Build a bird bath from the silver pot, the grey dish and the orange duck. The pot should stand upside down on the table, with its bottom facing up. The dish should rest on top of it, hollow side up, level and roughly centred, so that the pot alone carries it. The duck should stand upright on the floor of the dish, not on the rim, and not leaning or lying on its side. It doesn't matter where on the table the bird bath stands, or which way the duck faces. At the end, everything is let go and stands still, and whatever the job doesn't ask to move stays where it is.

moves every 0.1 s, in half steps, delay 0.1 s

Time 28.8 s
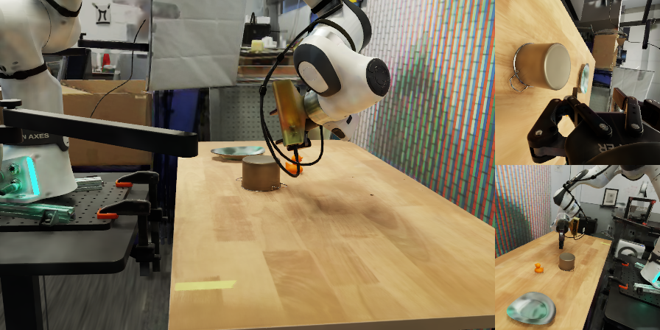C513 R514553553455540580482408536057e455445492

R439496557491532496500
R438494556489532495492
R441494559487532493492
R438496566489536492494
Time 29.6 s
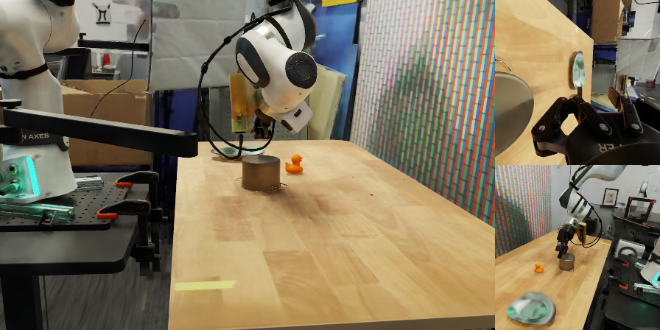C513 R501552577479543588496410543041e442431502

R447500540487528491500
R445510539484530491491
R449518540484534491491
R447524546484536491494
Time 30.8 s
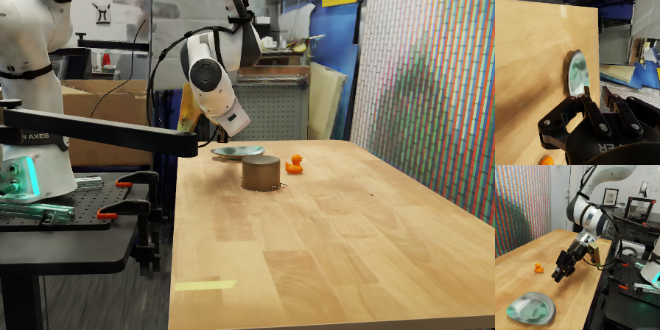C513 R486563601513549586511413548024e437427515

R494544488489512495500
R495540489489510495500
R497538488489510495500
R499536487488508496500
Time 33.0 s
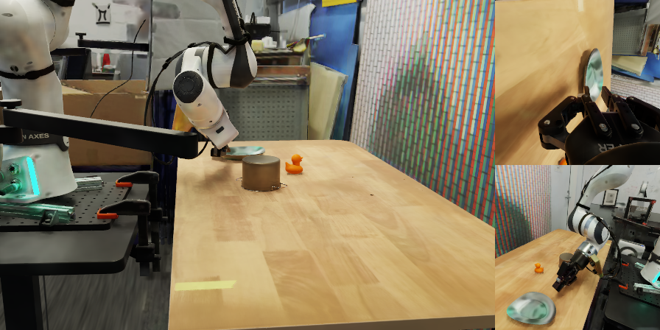C513 R486572601521554582514416552024e442431518

R496498499
R494500498
R496500499
hold
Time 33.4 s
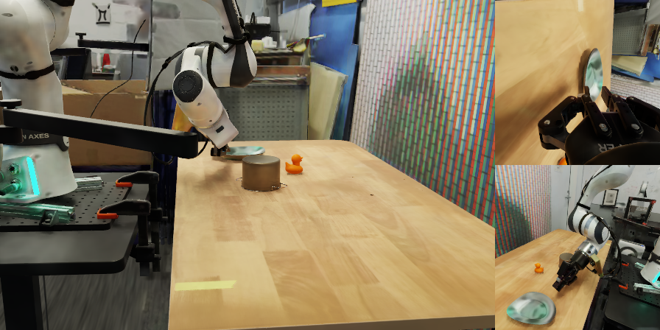C513 R485572601521554582514416552024e442431518

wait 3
R501514508500498500500
R504530515500494500500
R507542522501494498500
R512550528503494500500
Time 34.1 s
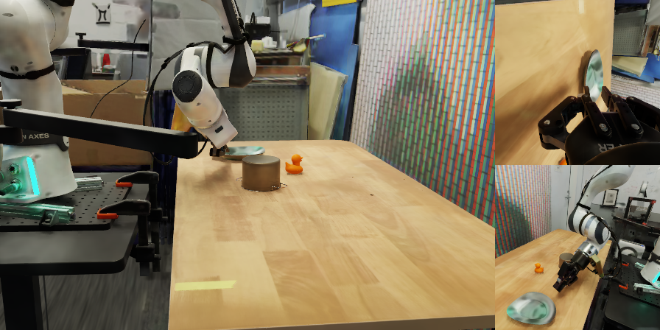C513 R484573601521554582513416552024e442431518

R515550530503494500500
R517546532
R518540533
R517534534
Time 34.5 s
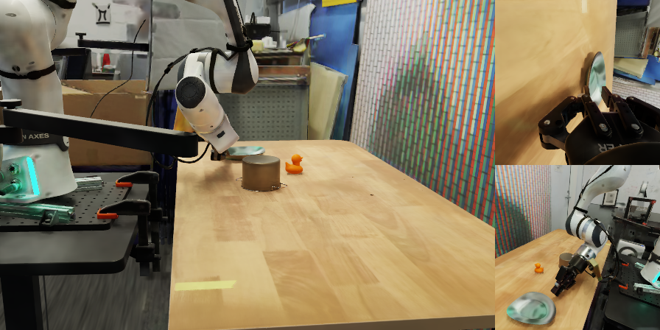C513 R485577605519553582513415552024e446434520

R516530526
R515528523
R517530522
R516530519
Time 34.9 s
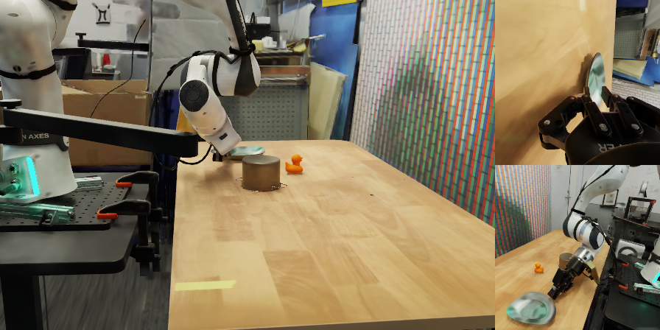C513 R486577608518553583513415551024e447436521

R517530522
R515532520
R517532522
R513532516
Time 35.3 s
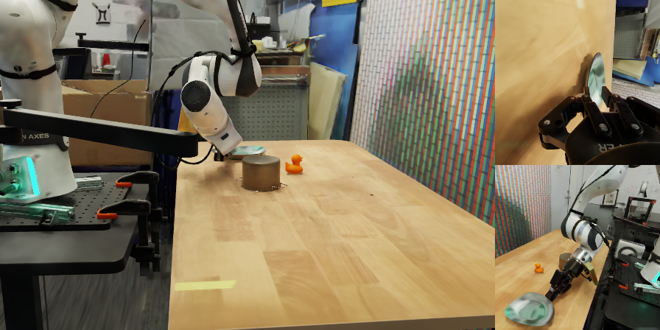C513 R486578611518552583513415551024e448437522

R513530512
R513530507
R512528504
R513526502
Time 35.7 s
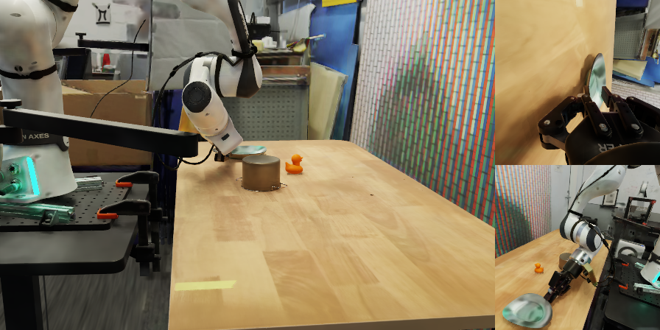C513 R486578612518552583513415551024e449439523

R512526501
R510524503
R506518502
R503510502
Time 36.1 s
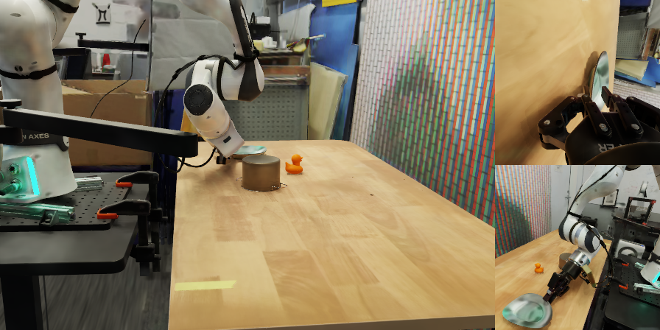C513 R488581612518553583512415552024e451440523

hold
hold
R498494499
R497494500
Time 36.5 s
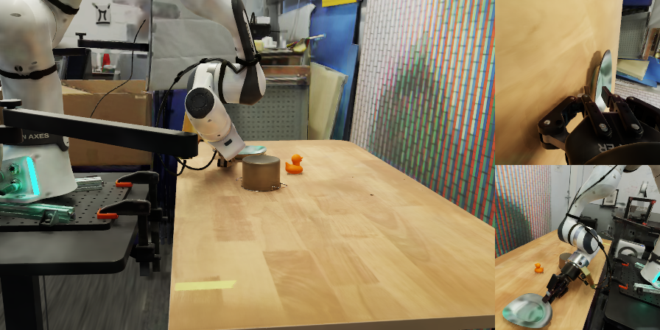C513 R488582613519553583512415552024e452442523

R497494500
R498494499
R498494499
R498494499
R498494499
R498494499
R499496504
R500496510
R501498513
R503500517
R502500514
R503502510
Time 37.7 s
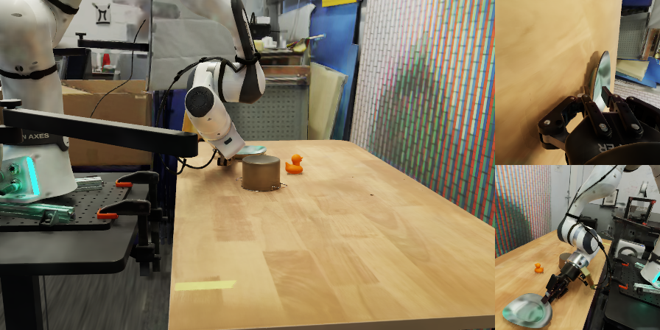C513 R488581614519553583511415552024e451442524

R504502505
R503502502
R503504502
R503504502
R503504502
R503504502
R500504503
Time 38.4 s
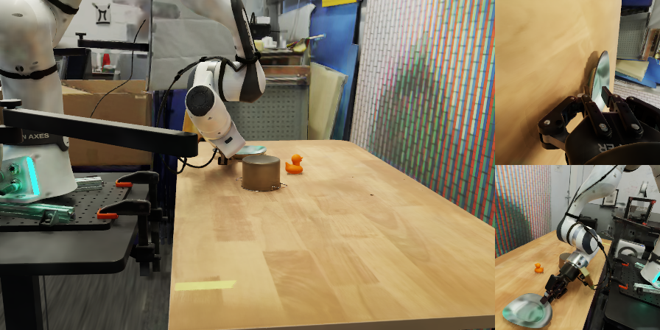C513 R488581615519553583511415552024e451442525

R500504503
R499504502
R499504502
R499504502
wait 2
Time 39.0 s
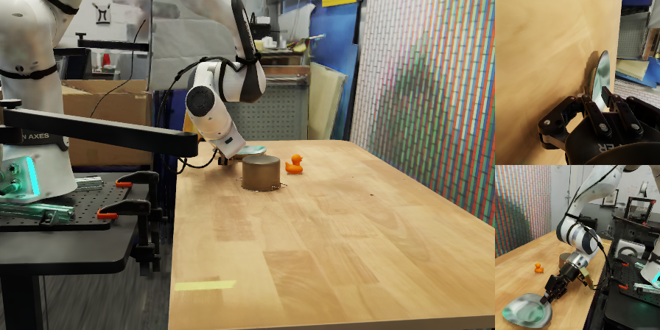C513 R488582615519553583512415552024e451442525

hold
hold
hold
hold
R500500500500500500475
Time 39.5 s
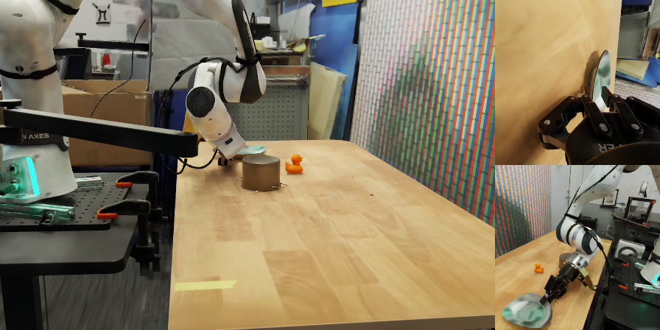C513 R488582615519553583512415552024e452442525

R500500500500500500475
R500500500500500500478
R500500500500500500487
R500498500500500500495
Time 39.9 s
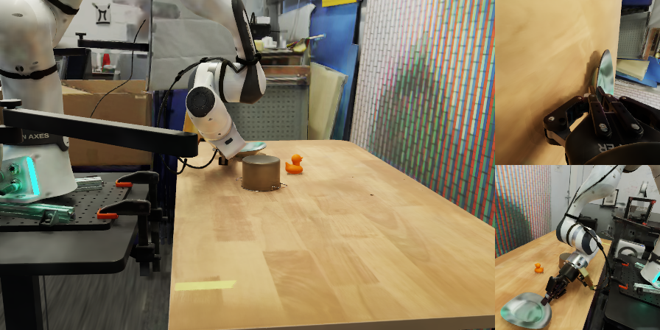C513 R488582615519553583512415552005e452442525

R500498500500500500495
R500498500500500500495
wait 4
R502476480
R506452460
R510418431
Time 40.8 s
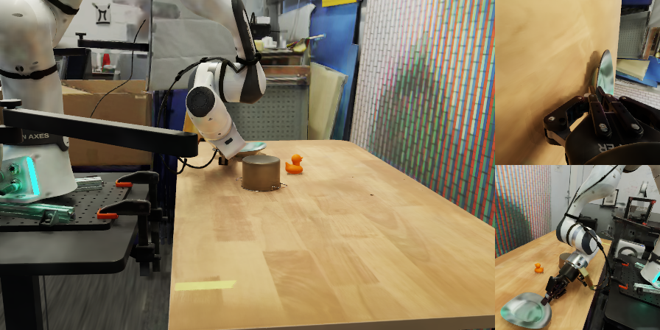C513 R489581614519553583513415552005e450440523

R510390404
R504380380
R498378368
R490400373
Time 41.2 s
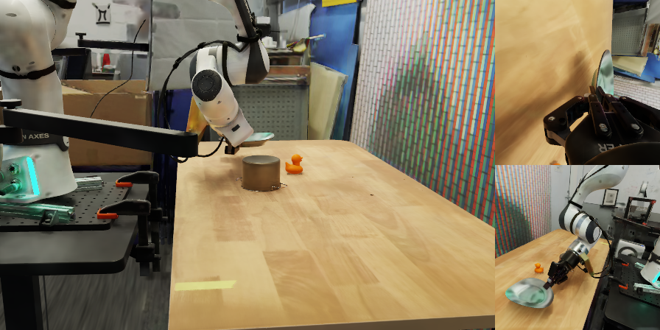C513 R495569601520554582513416553005e442431518

R482422381
R479444389
R479462394504496501495
R484474395504496501495
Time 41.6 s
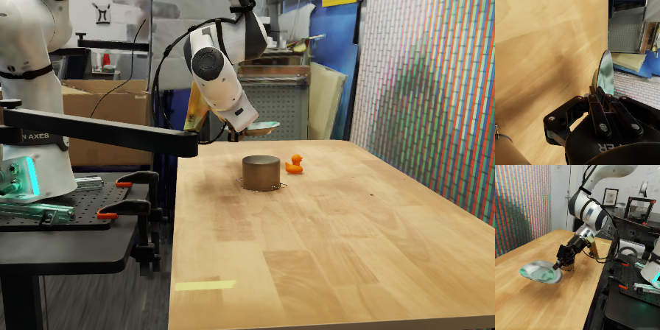C513 R496560585520555581513417554005e431423513

R487480397506496502495
R485482428507496500495
R487484429507496500495
R486484426507494500495
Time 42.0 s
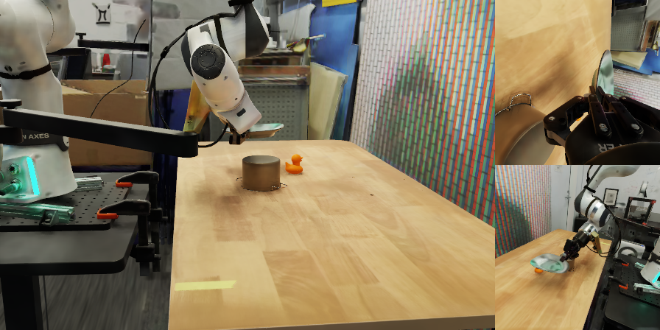C513 R498560571521555581513417554005e429422509

R487484415506494502495
R486482434507496500495
R487482429507496500495
R483482427507496500495
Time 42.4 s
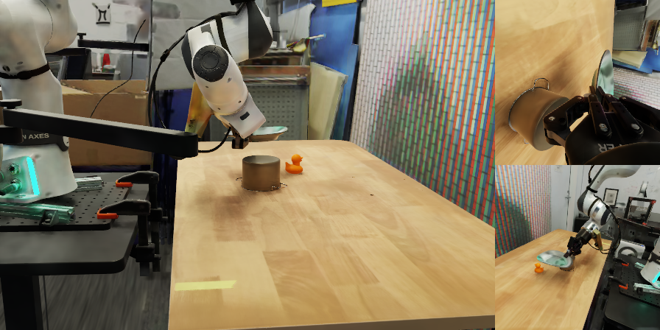C513 R500560560520555581513417554005e429421505

R487482415506496502495
R485482435506496502495
R487480432507496500495
R490482431507496500495
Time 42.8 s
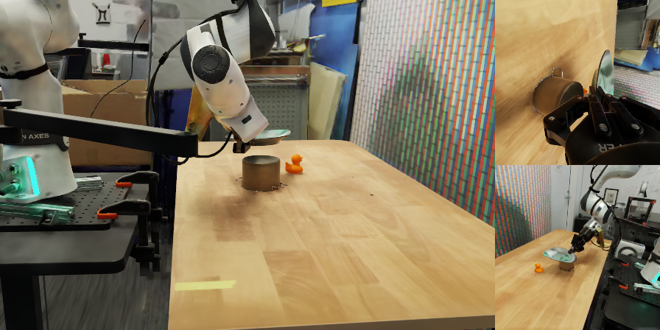C513 R501560549520556581513417554005e428421502

R492482428507496500495
R495482438507496500495
R494490447507496500495
R492496460507496500495
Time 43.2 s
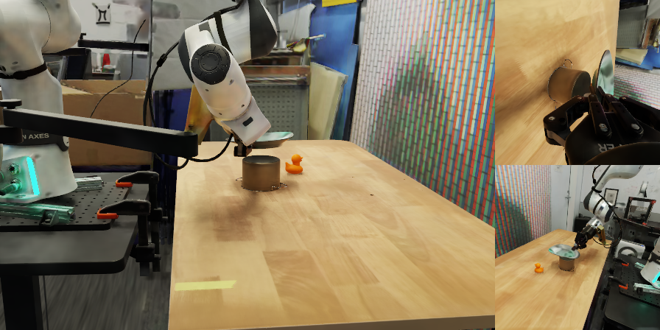C513 R502560538521556580512417555005e428422499

R490504469508494503495
R490506473509494501495
R490508480509494501495
R491510489509494501495
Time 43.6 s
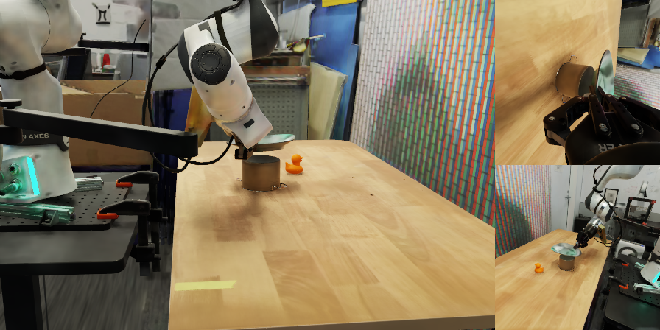C513 R502561533521556580513417555005e429422497

R489512495509494501495
R488514499509494501495
R487518501510494500495
R487518501508494499495
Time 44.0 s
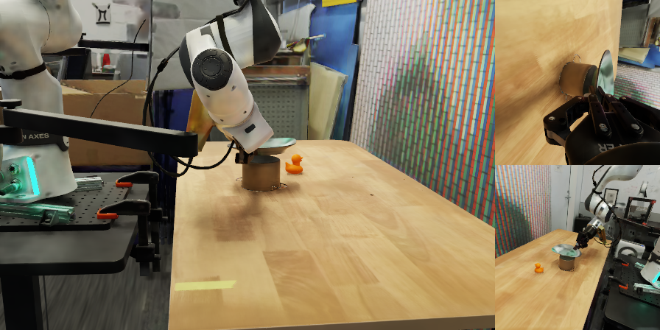C513 R502563533520556580514417554005e431423496

R488514499508494499495
R490508497507494497495
R490502497507494497495
R490500497506494495495
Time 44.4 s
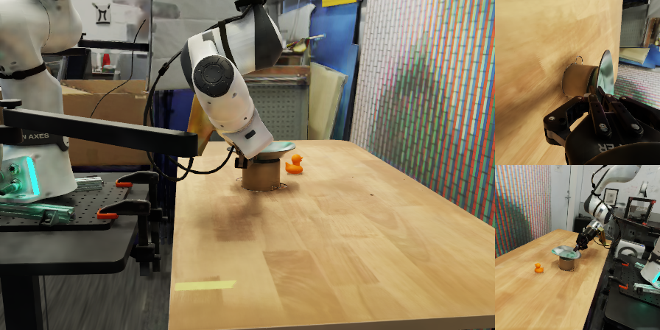C513 R502565533520556581515417554005e433424495

R490498497506494495495
R487498498506494495495
R488498499507496497495
R490498497506496499495
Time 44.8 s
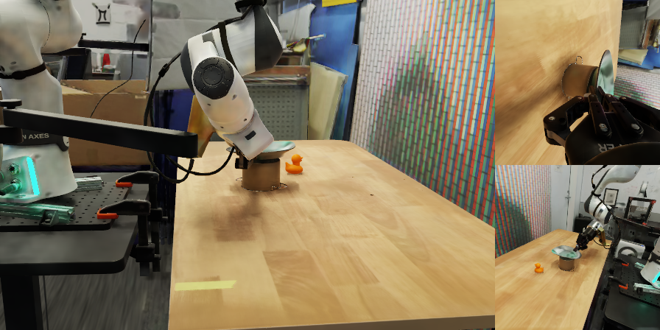C513 R501565533519554582512416553005e433425495

R493500500
hold
hold
hold
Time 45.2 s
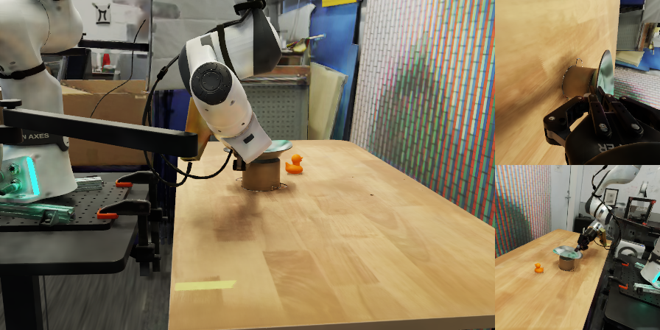C513 R500565532518553583512415552005e433425494

hold
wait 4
R499500502499500502536
R500498500499500502536
R500498500499500502535
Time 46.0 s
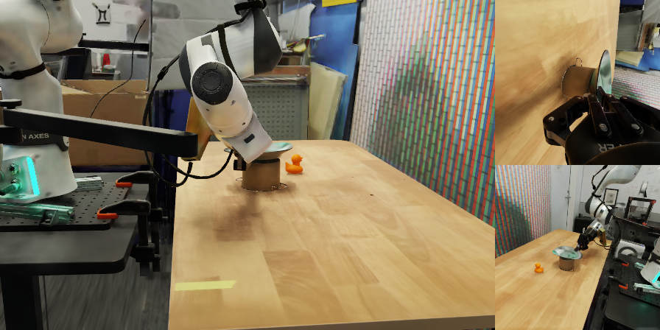C513 R501565532518553583511415552015e433425494

R501498498499502502526
R494480474499502502521
R488464447499502502513
R491424447489498502506
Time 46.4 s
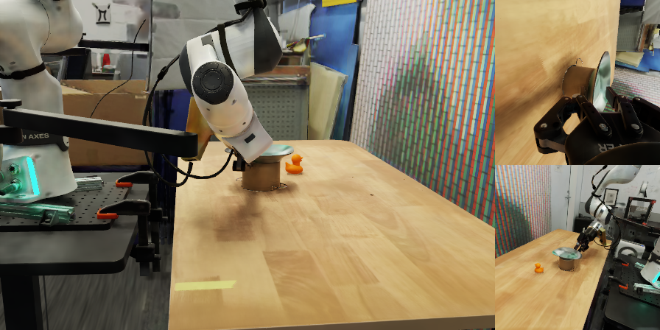C513 R500564531517553583511415552044e431424494

R496386453478494499500
R512378497466490500500
R522382538457486499500
R528420571452486498505
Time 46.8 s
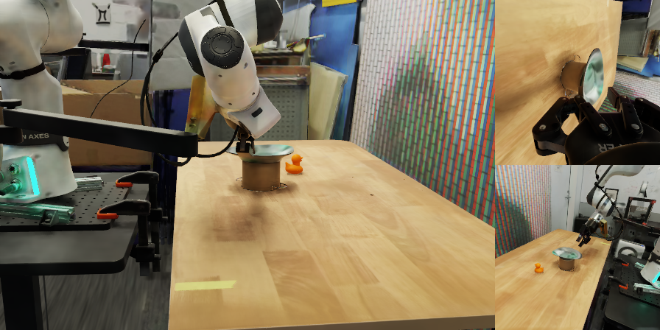C513 R502550526512562578507422562045e422419499

R533458585452486498505
R529486573460490498500
R535502564461492499500
R541508559462492498500
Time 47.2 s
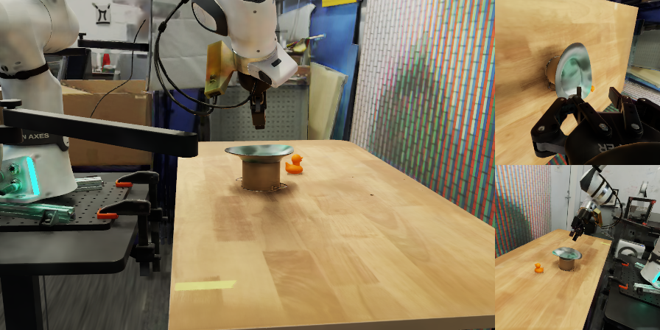C513 R507545540506577563499437577050e414416507

R546506553467494498500
R551506563465492497507
R557508568465492497507
R554510566468492497505
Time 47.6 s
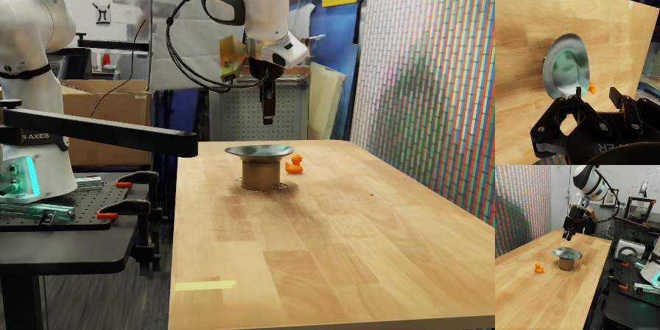C513 R512544549502588548492452588057e416416510

R558510573468492497500
R561512576468492497500
R559510569471494496500
R560524575472492497505
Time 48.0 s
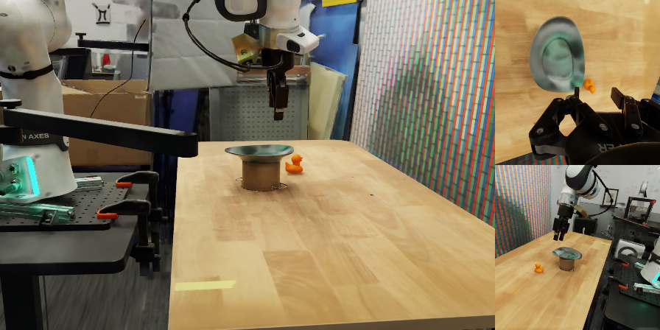C513 R518545559500595531485469594057e422419513

R560536575471492496505
R556544567472492497500
R550562560474494499500
R544572549477494501500
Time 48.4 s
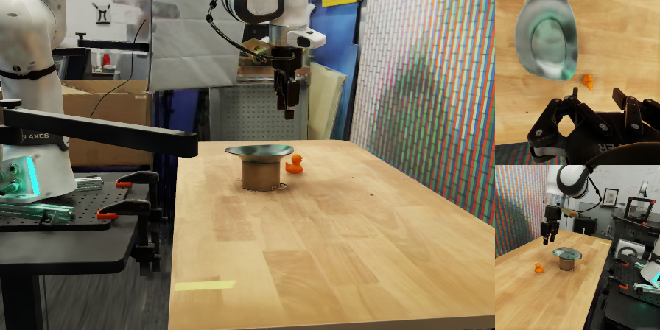C513 R524549569501599516478484596062e431423517

R538572539480496500500
R532566530483498503500
R525546520489500502500
R520536517492500501500
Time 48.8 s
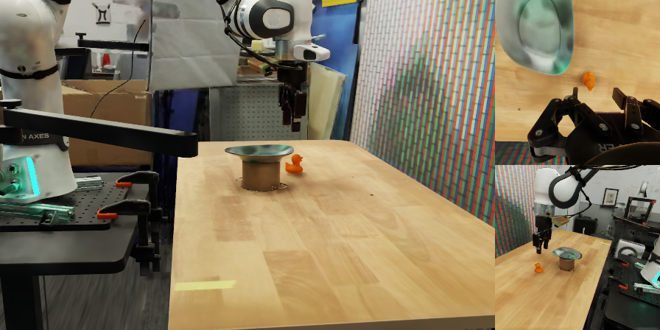C513 R528559574500600507474493596062e439429522

R517530514492500501500
R513526512492500501500
R511524513492500501500
R509524511493500500500
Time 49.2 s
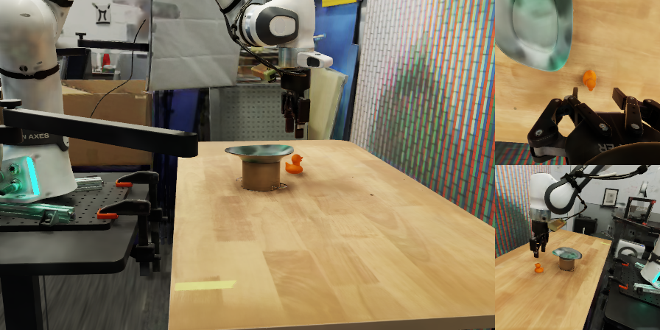C513 R529562575500600504473496596062e442432524

R507524510494502501500
R507524510494502501500
R507522510494502501500
R506516509
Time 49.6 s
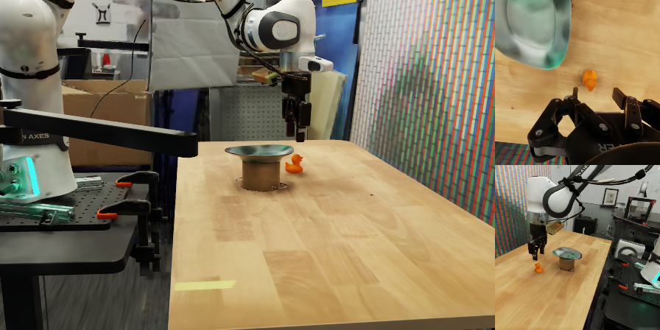C513 R530565577500600502472498596062e444435525

R504512508
R502506504
R502504501
hold
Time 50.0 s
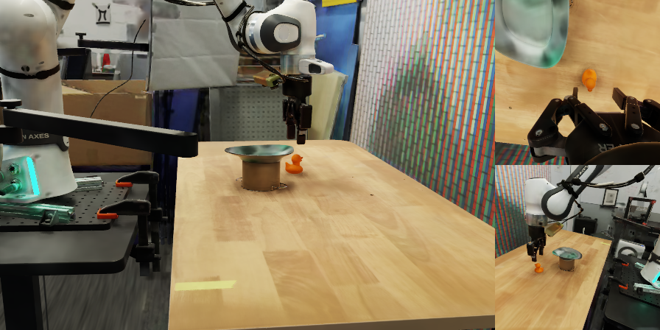C513 R531566577500600501472499596062e445436526

hold
R500504503
R500504503
hold
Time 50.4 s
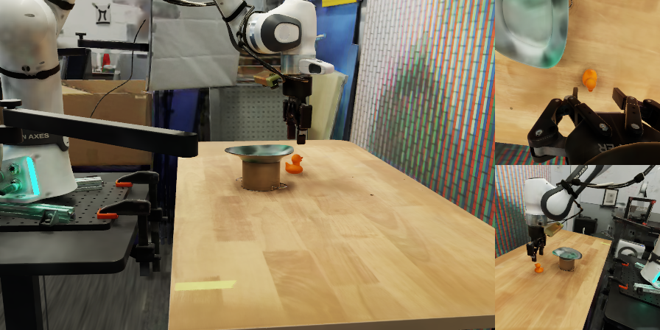C513 R531567577500600500473500596062e445436527

hold
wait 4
R497520498500502500500
R495544497500506500500
R495564497500508500500
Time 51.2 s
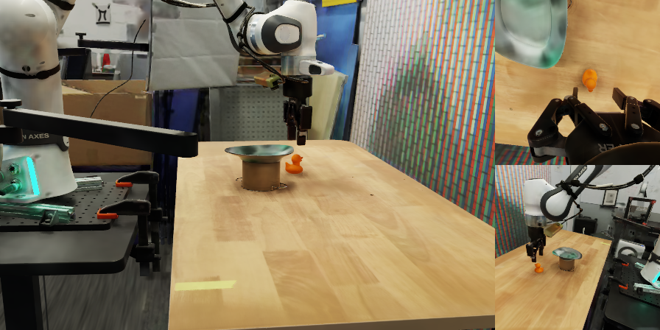C513 R530568577499600500474500597062e446437527

R497578500501506498500
R502578504
R505574506
R508558506
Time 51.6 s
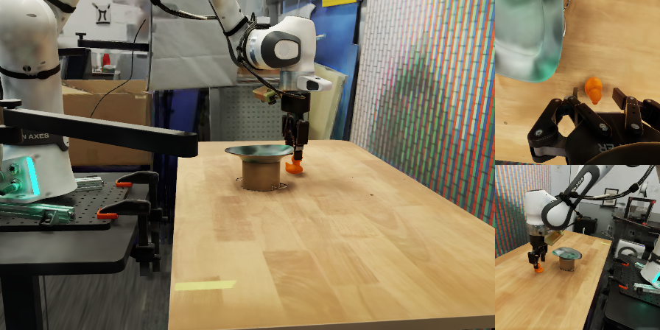C513 R529580576498600499476501597062e450441529

R511544508
R511524508
R511510508
R510502507
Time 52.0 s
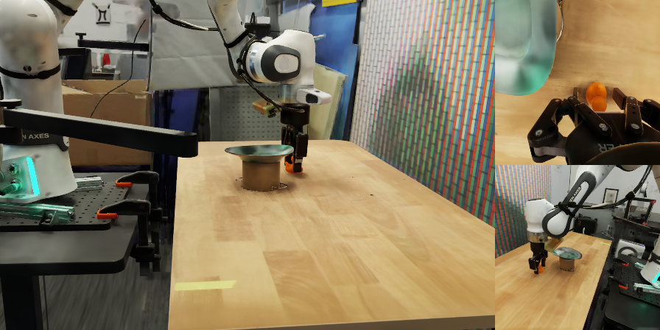C513 R529585576498600499476501597062e452445530

R510500507
R508500506503502495460
R505502503502502497460
R502502501501500498460
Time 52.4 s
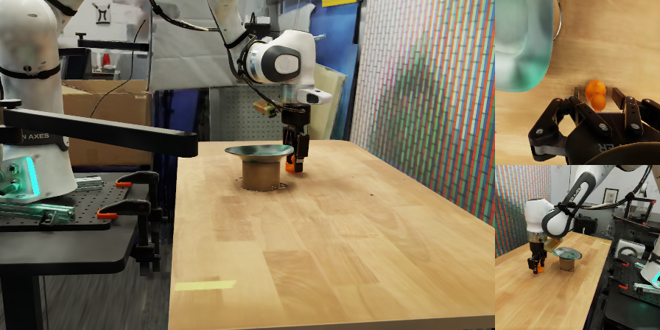C513 R530585577499600500477500597051e452445530

R500502500501500498460
R498502499500500500460
R497502498500500500464
R496502499500500500464
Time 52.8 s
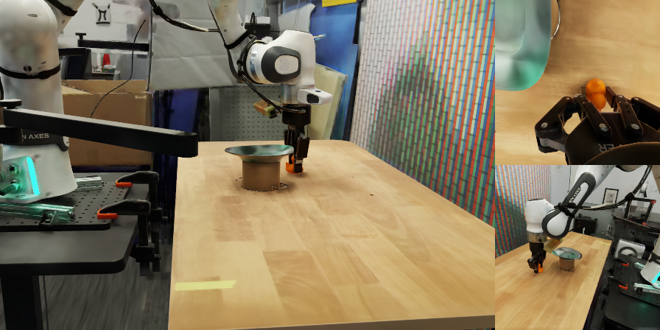C513 R531585577500600500477500597036e452445530

R496502499500500500464
R497502498
R497502498
R496502499
R496502499
R495470497
R493440495
R491394491
R488354489
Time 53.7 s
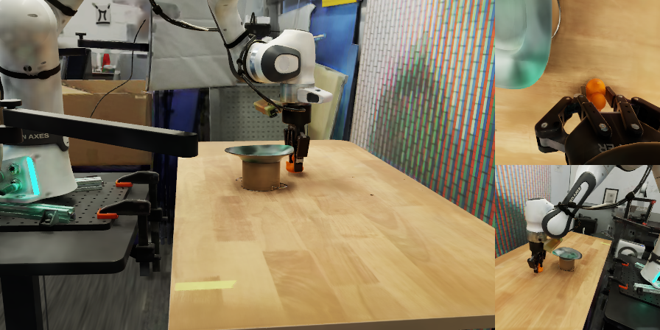C513 R532582577501600500477500597036e450442529

R466338466
R445338446
R425380427500500507490
R414422414501498508490
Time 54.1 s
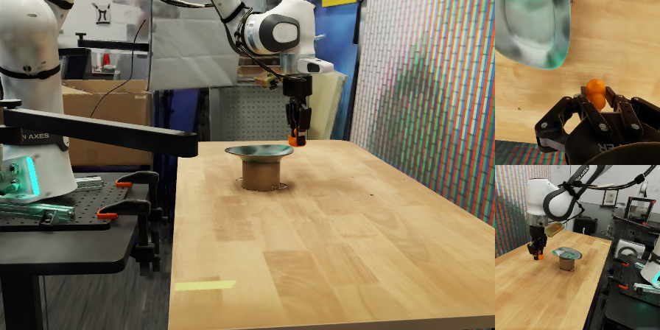C513 R531564574503600499478502598036e443434526

R409456411501496508490
R428474436504494508490
R434480441504494505490
R437480443505496503490
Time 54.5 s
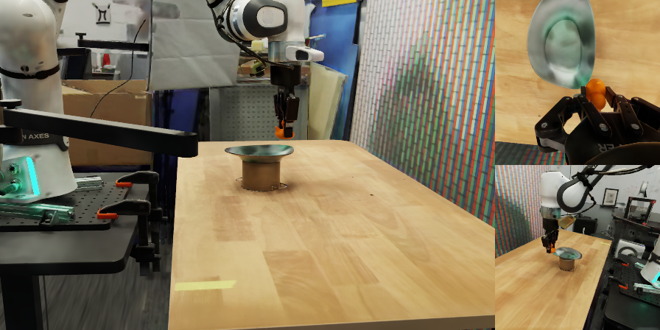C513 R522559561501600497479503598036e433426521

R434480434506496502490
R448478448506496502490
R451482448506496499490
R455488453506496499490
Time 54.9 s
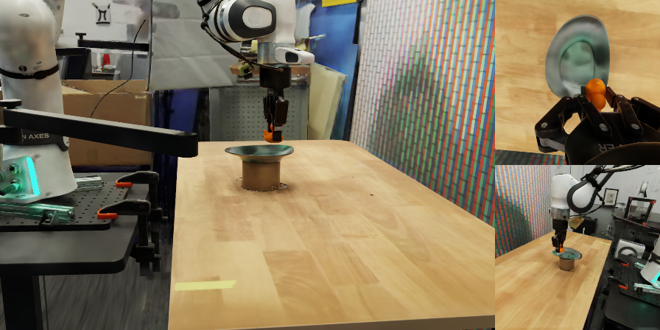C513 R514560551500600498479502598036e428422518

R455492456506494499490
R463492462504494501490
R476498475504496501490
R487502488
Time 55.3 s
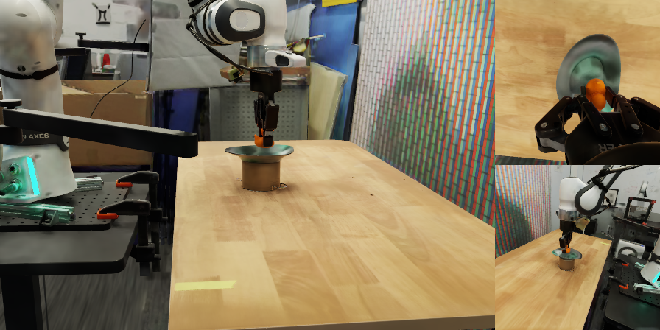C513 R508562545499600498478502598036e425420516

R493504495506496499490
R498506499506496499490
R503508500504496501490
R504510501
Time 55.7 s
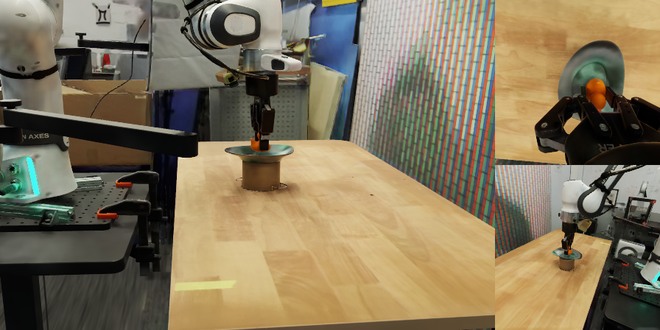C513 R507564545500600498479502598036e425420516

R507512500
R507512500
R507506500
R509502501
